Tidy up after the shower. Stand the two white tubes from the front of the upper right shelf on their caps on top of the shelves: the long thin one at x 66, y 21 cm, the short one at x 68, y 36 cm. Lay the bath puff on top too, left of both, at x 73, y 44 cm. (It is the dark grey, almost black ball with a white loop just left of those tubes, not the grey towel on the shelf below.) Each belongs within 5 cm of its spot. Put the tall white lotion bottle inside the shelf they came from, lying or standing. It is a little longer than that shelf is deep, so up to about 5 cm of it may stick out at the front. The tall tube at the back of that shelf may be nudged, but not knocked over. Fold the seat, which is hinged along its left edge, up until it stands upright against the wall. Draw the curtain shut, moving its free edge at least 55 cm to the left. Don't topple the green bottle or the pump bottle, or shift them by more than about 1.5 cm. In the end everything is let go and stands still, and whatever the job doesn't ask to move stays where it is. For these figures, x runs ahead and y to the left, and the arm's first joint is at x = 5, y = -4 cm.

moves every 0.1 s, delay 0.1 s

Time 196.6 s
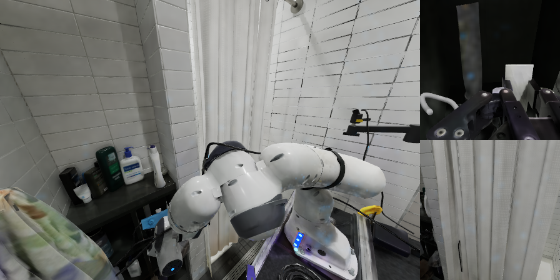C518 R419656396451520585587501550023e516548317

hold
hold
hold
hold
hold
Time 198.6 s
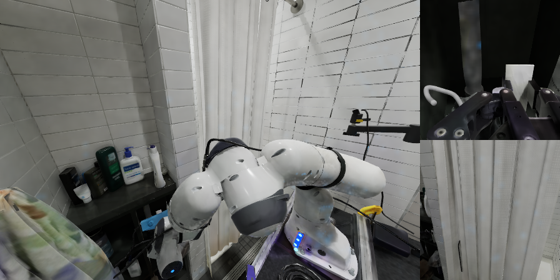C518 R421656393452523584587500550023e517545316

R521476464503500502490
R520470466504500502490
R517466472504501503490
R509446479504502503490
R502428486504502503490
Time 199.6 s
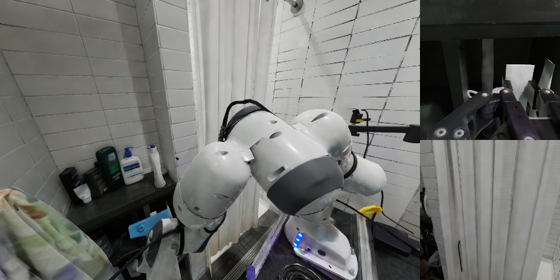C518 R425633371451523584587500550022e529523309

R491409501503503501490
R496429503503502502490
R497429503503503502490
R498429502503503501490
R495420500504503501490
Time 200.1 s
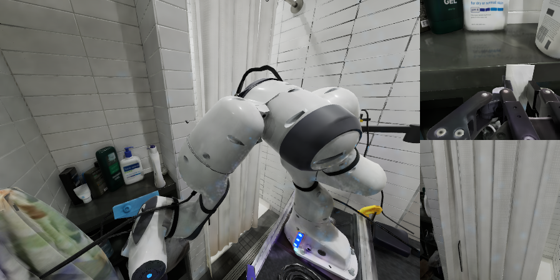C518 R421609369452524585587500549022e536509315

R493413499503503502490
R493410499503503502490
R487420511502503502490
R481432523502504501490
R478460536503504501490
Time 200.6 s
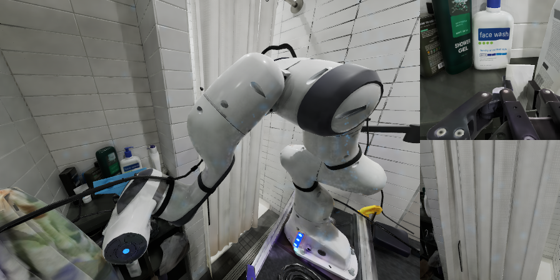C518 R417583368453523585588500548022e543498320

R477484543503503501490
R479499539503502502490e480514505
R478506534503501502490e478518502
R477506527504500502490
R476505522504499503490
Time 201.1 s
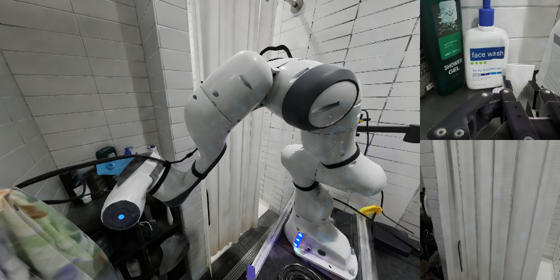C518 R413579380456525587589499545022e542498325

R477503518504499503490
R479501515504499503490
R482501511504499504490
R484501509504499504490
R485502507504500504490
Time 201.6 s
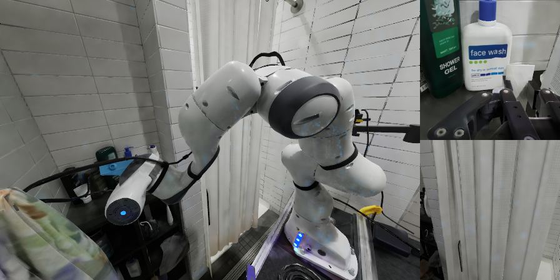C518 R410583385457525586589498545022e538501326

R486502506504500504490
R487503505504500505490
R488501505504500505490
R489499505503500505490
R489499505503500505490
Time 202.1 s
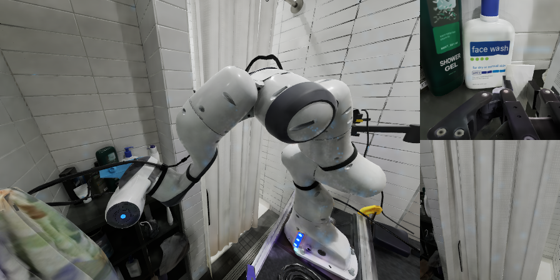C518 R409585385457525587589497546022e536503325

R490499505503500505490
R490499505503500505490
R490499505503500505490
R491500505503500504490
R493500504503500503490
R496500503
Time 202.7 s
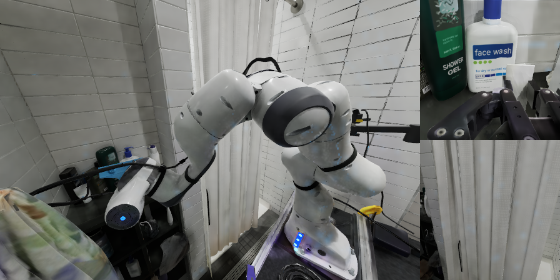C518 R407585386456522587589499546022e535504325

hold
hold
R503500499
R504500498
R504500498
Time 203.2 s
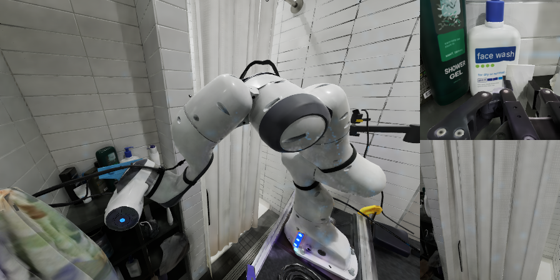C518 R406585387455520587589500546022e534506324

R504500499
R504500499
R504500499
R503500499
R503500499
R503500500
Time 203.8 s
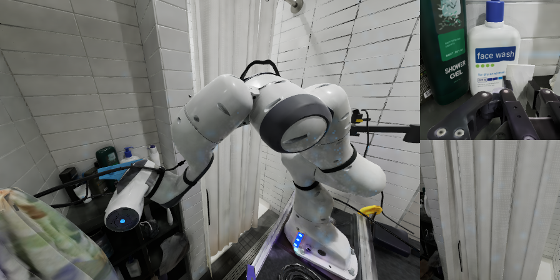C518 R406585386455519587589500546022e534506323

R503500500
R503500500
R503500500499500499523
R503500500499500499523
R502500500499500499523
R500498500499500500516
R497494499499500501507
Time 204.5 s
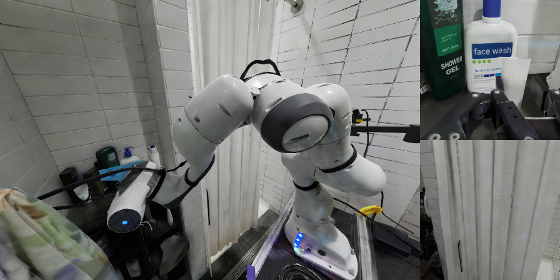C518 R407586387456520587589499546042e534506323

R496493499
R497495499
R497497500
R497500500
R498501500
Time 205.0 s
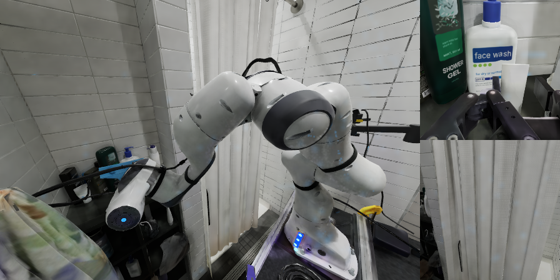C518 R407584386455520587589500546046e535505323

R498502500
R498502501
R505501488
R511501475
R512501474
R520499468
R526498465
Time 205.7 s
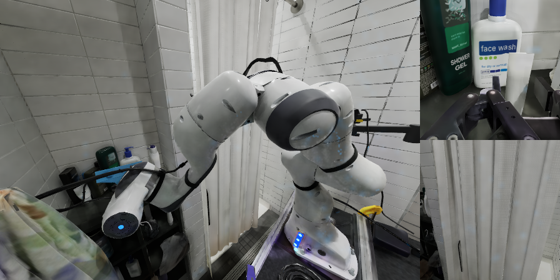C518 R407586380454521586588500547046e536505322

R525497472
R527505472500501500500
R528513473500500500500
R527517477
R524527485500499500510
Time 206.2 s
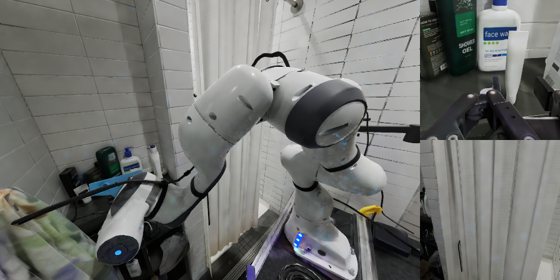C518 R413588368453522586588499548046e539503319

R521534493499499500510
R518540499499498500507
R511533502
R507536503501496500506
R504540503501495500507
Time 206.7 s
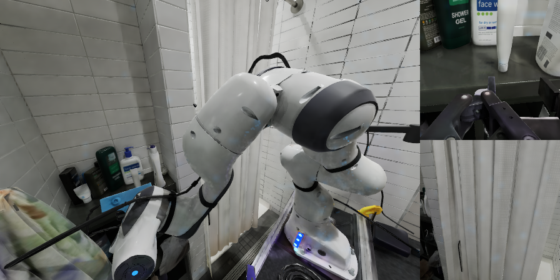C518 R420601364453526584587499549055e539504316

R503546504500495500507
R502539504500496501500
R501541505500496501506
R501543505500495501506e483521498
R501547506500494500505e482523499
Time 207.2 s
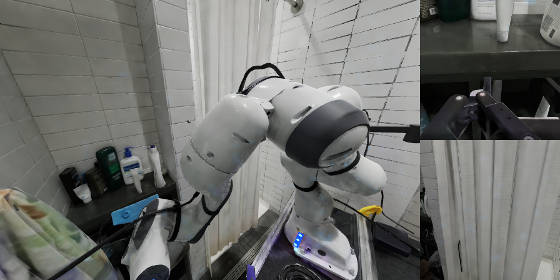C518 R423615364449528582585499553066e536509314

R501540506500495500500
R501541507500496500507
R501543506499495501507
R500547505499494501506
R498540505500495501500
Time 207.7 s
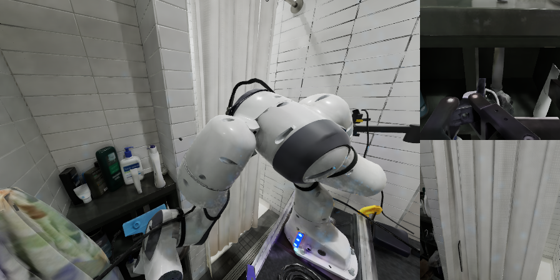C518 R425630365446530579582499557075e531515313

R498542506500495500506
R497544505500495500507
R496548504499494500506
R496542505500495501500
R495539505500495501506
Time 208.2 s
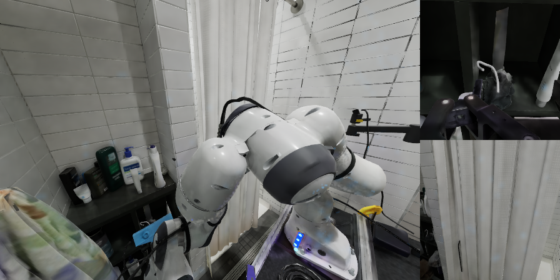C518 R428645366443533575579499561082e527523312

R494534505500496501506
R494530504500496501505
R494526505500496501500
R494522505500496501500
R494519505500497501500
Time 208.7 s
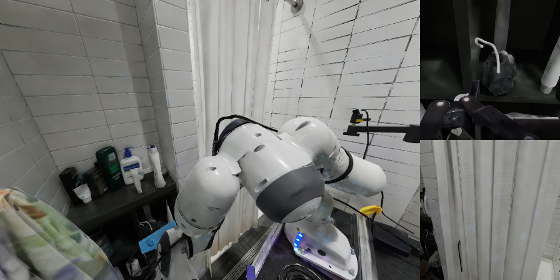C518 R428656366441534573578499563088e524531311

R494516504500497501500
R494515504500497501500
R495515504500497501500e493512505
R495515505e493512506
R495513505
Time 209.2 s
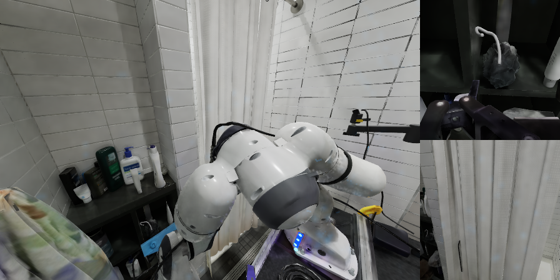C518 R429660366440535572577499564088e523534311

R494508506
R494505505
R494504504501498502500
R495503504501498502500
R495503505502498501500
